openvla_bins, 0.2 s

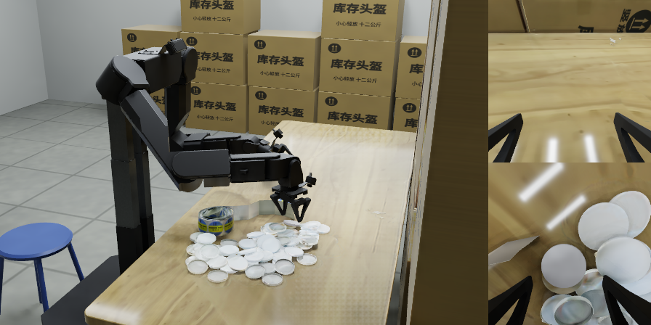R 149 165 1734, 9 95 31, 59 20 -78, 76. L 174 6 2083, 88 45 -17, -33 32 -89, 99. Camera 792, 0 -94 -34

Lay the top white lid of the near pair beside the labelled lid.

128 129 129 128 127 128 191 128 128 128 128 128 128 252
